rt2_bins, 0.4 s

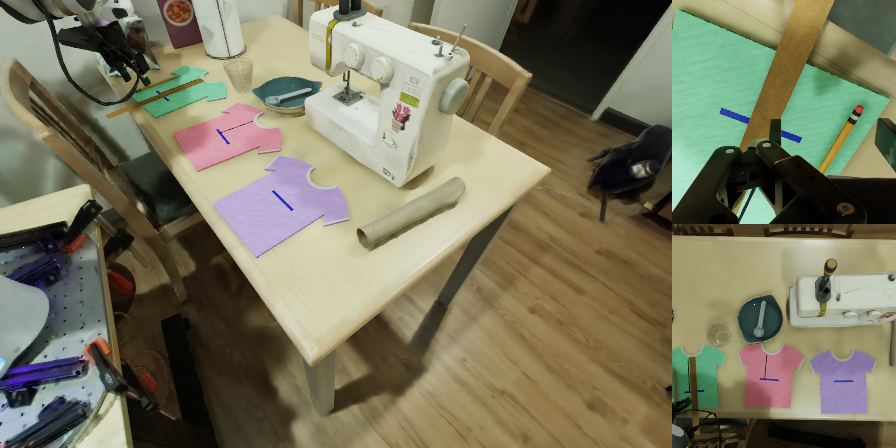R 317 684 51, 10 3 -99, -60 80 -3, 70. Camera 351 -428 552, 32 53 -78, 86 -50 1

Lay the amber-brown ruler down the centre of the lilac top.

0 95 103 121 126 139 91 50
